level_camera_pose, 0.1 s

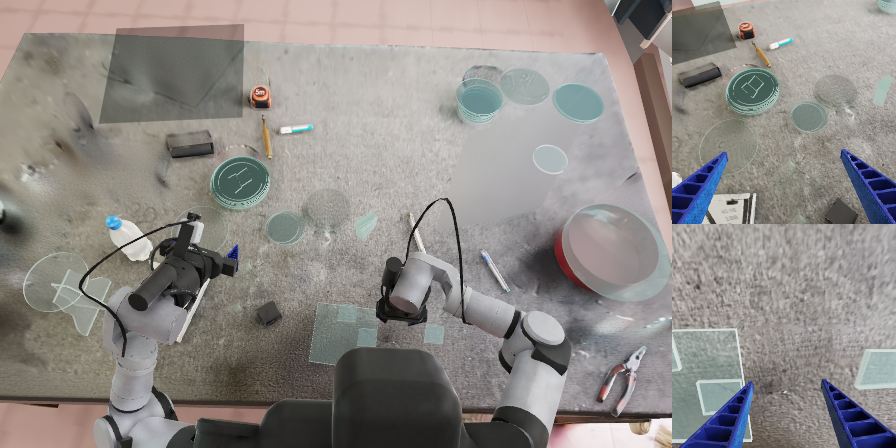R 190 1215 297, 0 100 0, 99 0 -10, 62. L -257 955 415, 22 57 79, 96 3 -28, 103. Camera 1263, 2 90 43, 100 -2 0
R548804324500600500599500490062 L436739354522557579596503472103

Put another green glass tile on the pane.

R562804321500600499600500491063
